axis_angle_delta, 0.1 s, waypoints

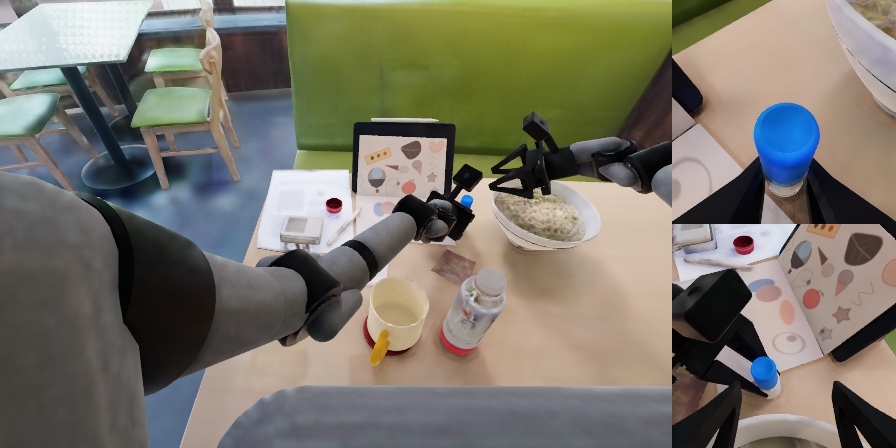R 614 -272 139, 32 77 -56, 92 -38 0, 57. L 606 -223 35, 53 -65 -54, -77 -64 1, 25. Base. Camera 64 60 565, 70 0 -72, 0 -100 0

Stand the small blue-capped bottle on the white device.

right position: 0.1 -0.1 0.1; rotation: -0.23 -0.25 -0.94 0.8; gripper: 5.8
left position: -0.2 -0.3 3.5; rotation: -0.48 0.72 0.49 0.8; gripper: 0.0
base: 0.0 0.0 0.0
